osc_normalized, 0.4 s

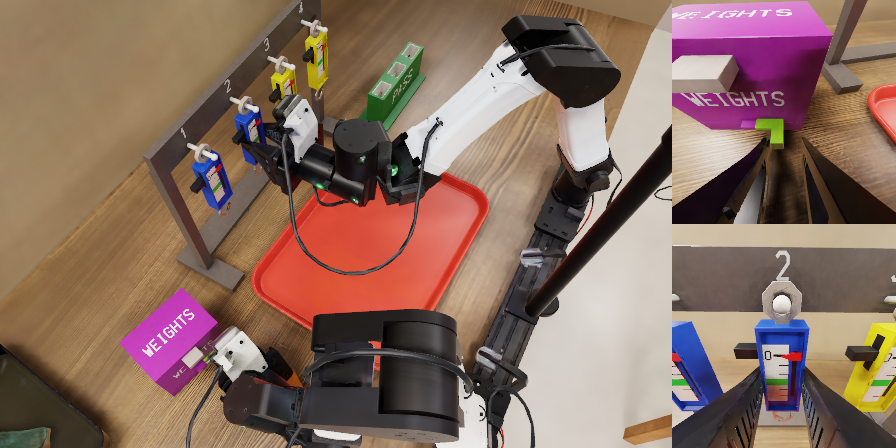R 466 57 227, 100 2 -1, 2 -100 1, 36. L 360 320 22, 85 -16 -50, -18 -98 0, 32. Camera 110 415 794, 26 -44 -86, -86 -51 0

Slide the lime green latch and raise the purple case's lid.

[0.001, 0.001, -0.002, 0.000, 0.000, 0.000, 0.45, 0.006, -0.007, 0.000, 0.004, -0.005, -0.002, 0.16]
